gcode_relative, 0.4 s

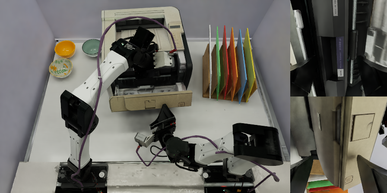R 211 -30 161, 92 39 -8, 8 1 100, 82. L 403 41 224, 40 -40 -82, -91 -7 -41, 75. Camera -167 46 958, 50 0 -87, 0 -100 0

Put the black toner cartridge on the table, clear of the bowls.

T2 G91 G1 X-0.8 Y2.2 Z-21.8 A0.4 B1.7 C-0.1 S68.7
